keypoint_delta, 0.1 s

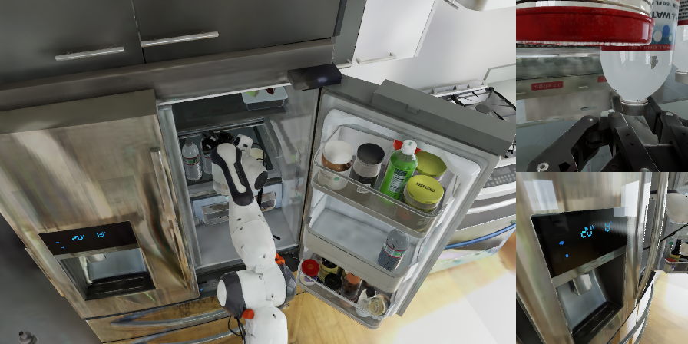R -193 1017 1153, -60 10 79, -80 0 -60, 28. Camera 1235, 0 73 69, 100 0 0

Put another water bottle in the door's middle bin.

R500499498477499482522499516
